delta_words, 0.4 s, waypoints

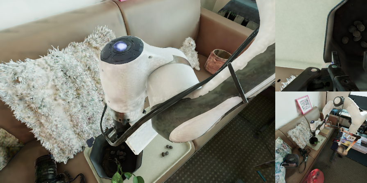R -24 492 210, 0 100 2, -73 1 -69, 35. Camera 697, 1 78 62, 100 -2 0

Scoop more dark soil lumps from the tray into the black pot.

R right 121 down 21 away 11 tipnear 1 ccw 54 tipright 1 open 1
